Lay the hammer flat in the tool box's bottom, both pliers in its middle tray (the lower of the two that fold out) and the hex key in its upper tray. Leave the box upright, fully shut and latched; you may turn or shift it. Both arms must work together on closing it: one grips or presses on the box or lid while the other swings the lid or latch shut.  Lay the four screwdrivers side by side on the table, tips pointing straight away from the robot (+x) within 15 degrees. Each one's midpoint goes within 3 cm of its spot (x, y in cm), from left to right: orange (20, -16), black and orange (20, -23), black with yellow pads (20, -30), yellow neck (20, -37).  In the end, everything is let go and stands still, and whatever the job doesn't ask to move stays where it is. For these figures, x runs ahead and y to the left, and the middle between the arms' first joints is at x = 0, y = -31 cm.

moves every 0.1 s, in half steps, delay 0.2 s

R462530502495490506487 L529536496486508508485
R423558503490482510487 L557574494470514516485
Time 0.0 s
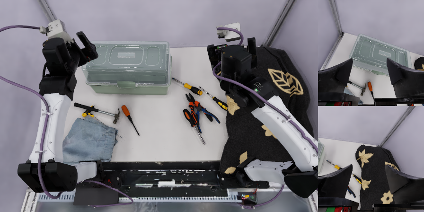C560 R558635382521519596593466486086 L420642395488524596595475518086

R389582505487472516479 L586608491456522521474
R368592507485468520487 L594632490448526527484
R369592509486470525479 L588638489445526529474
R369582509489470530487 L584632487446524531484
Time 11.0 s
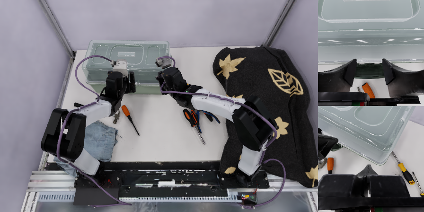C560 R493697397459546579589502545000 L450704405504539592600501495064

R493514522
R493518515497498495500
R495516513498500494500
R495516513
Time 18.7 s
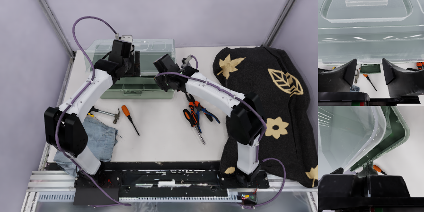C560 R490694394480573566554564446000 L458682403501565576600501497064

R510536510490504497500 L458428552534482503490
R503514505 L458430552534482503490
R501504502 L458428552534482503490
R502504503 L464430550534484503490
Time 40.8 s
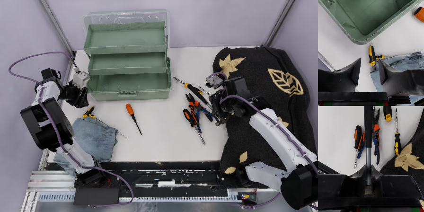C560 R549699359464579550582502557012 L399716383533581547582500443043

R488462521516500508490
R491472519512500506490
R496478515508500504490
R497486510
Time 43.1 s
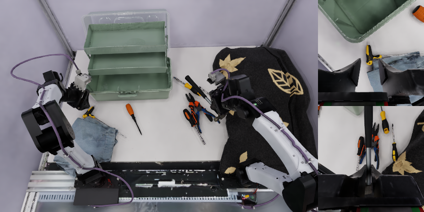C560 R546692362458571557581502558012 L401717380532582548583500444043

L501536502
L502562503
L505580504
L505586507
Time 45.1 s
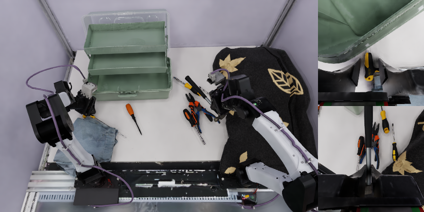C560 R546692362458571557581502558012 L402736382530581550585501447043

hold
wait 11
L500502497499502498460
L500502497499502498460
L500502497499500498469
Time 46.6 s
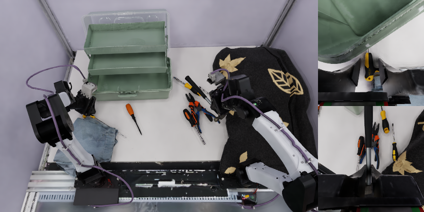C560 R546692362458571557581502558012 L401736382530581550585501447037

L502502496499500498478
L502502496499500498478
L502502496499500498478
L491450511506500501490
L481400528513500505490
L480370527513500505490
L480348527517500507490
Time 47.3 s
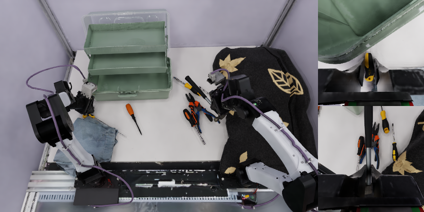C560 R546692362458571557581502558012 L402735382530582549585500447022

L484344519519500506490
L489354505515500504490
L502350506517490500490
L514336512522480499490
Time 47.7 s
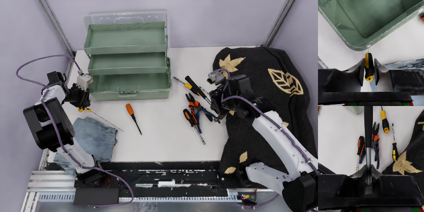C560 R546692362458571557581502558012 L401720384530581551585502447022

L529314524531466495490
L536298531535458495490
L544292538539452492490
L541294537537448491490
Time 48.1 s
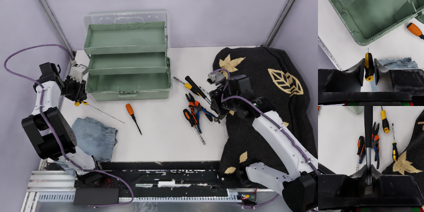C560 R546692362458571557581502558012 L403702384526578557589503455022

L535302536538444488490
L533306536538442488490
L525334556536446489490
L517360576533448491490
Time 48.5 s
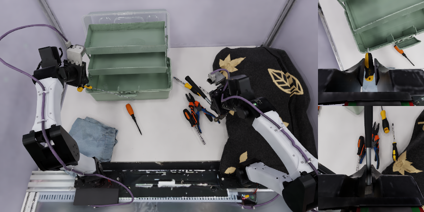C560 R546692362458571556581502558012 L412677389517569571596504473022

L506396606533454494490
L499428630531458495490
L495440646532462497490
L494426651539466500490
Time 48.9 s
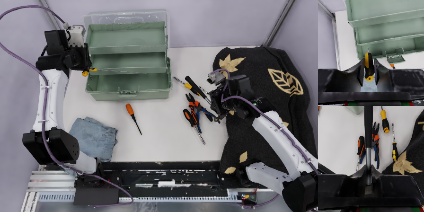C560 R546692362458571556581502558012 L418664399505563578600502492022

L496406654547468501490
L498394653553468502490
L499392652553468502490
L499396652553468502490
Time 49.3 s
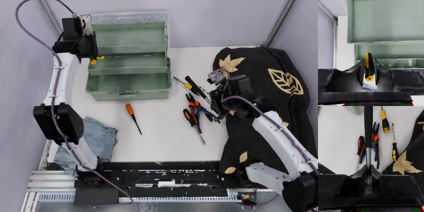C560 R546692362458571556581502558012 L420667419495561579600502504022

L497418632547472501490
L494438609542476500490
L487490572527482500490
L486542556517486500490
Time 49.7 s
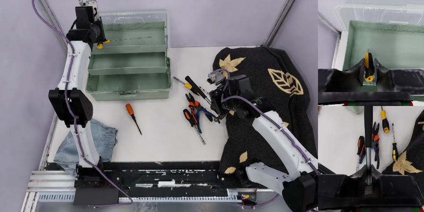C560 R546692362458571556581502558012 L422665440486552584599503514022

L488542538503490498490
L490522531495492493490
L491482529501492494490
L490480514502494496490
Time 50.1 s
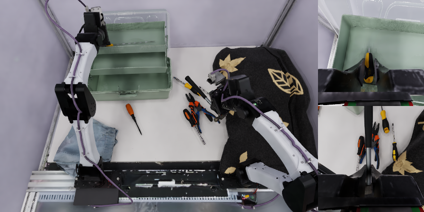C560 R546692362458571556581502558012 L422677445483555582598504518022

L492478499503494498490
L490476497504494499490
L490476497504494499490
L489476498504494499490
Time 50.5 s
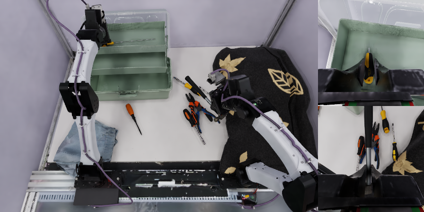C560 R546692362458571556581502558012 L422678448483556581598503519022

L490476500504496499490
L494476502507496500490
L496474508510498500490
L498474511510498500490
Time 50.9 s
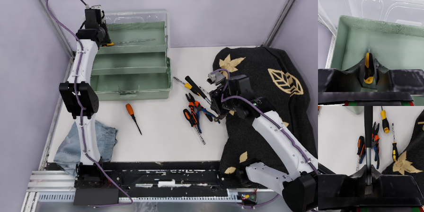C560 R546692362458571556581502558012 L422678447483558579598502519022

L496474512510500500490
L498474511510500500490
L499482508508500501490
L500490507506500501490
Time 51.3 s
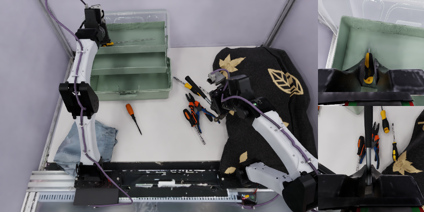C560 R546692362458571556581502558012 L422677447482557580598502520022

L499492506
L500496503
hold
hold
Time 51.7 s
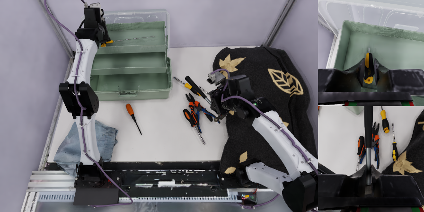C560 R546693362458571556581502558012 L422675448482555581598502521022

hold
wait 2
L500502497500500500523
L500502497500500500523
L500502497500500500521
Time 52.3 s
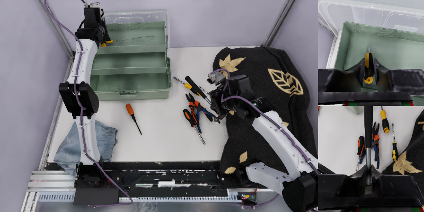C560 R546693362458571556581502558012 L422675448482555582598502521022

L499500496
L499496496
L499494496
L499492496
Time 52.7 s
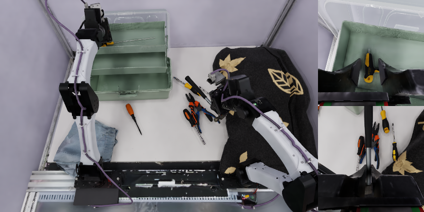C560 R546693362458571556581502558012 L422676449482555582598502521043

L502460482
L504426468
L504408458
L503396452503498500500
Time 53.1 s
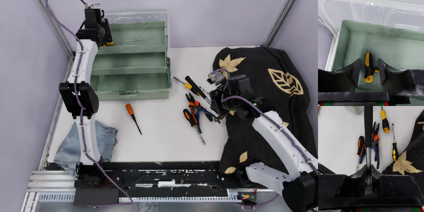C560 R546693362458571556581502558012 L422676448482556581598502521043

L506416432498508501500
L509440413488518501500
L514470392485538503500
L517480385486556505500
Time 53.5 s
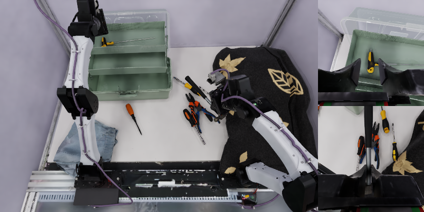C560 R546693362458571556581502558012 L421660443482551584598501521043

L519516360476574504500
L516524352473584504500
L523540352471592508500
L535554348466598511500
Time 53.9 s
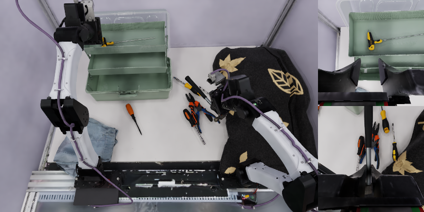C560 R546693362458571556581502558012 L422657423499558581600504499043

L552572368470606526500
L560584384473610538500
L567596404480612555500
L566600417487614565500
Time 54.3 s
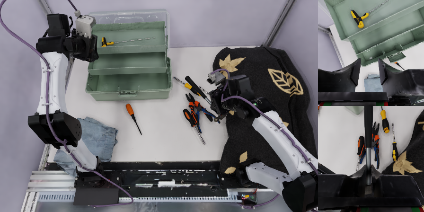C560 R546693362458571556581502558012 L424660403523568570590511459043

L571594431495616572500
L562588442503614577500
L546582451506610581500
L536582457508606585500
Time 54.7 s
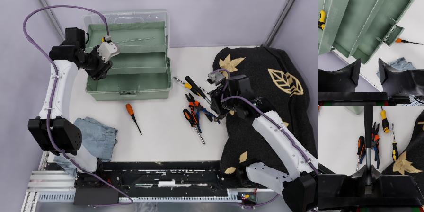C560 R546693362458571556581502558012 L434673391532580551551531420043

L536580460511606585500
L537582459508606585500
L539580458507604583495
L540578460507604583495
